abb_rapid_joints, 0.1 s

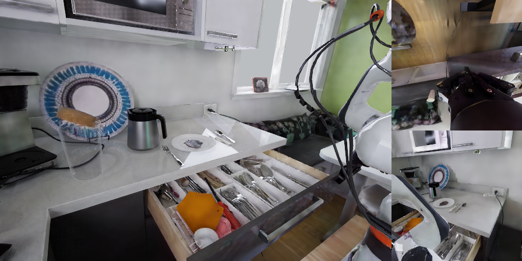R joints -60 17 1 -141 46 151 -100, 262 -381 -65, 30 16 -94, 2 98 17, 0. Camera -35 529 382, 82 -48 -32, -49 -87 4
MoveAbsJ [-60.3,16.8,0.5,-140.9,46.4,151.0,-100.2], vmax, fine, tool0;
g_MoveTo 0.0;

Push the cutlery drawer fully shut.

MoveAbsJ [-59.7,21.4,4.6,-136.8,53.1,152.9,-102.3], vmax, fine, tool0;
